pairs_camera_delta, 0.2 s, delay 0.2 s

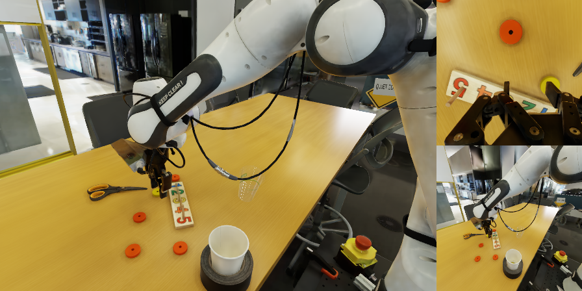R -188 142 736, -5 89 44, -63 -37 68, 59. Camera 516, 5 -90 -44

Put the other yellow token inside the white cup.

position x=-17 y=-12 z=+50 rotation rx=-0.6 ry=+2.5 rz=+1.3 grip=-1
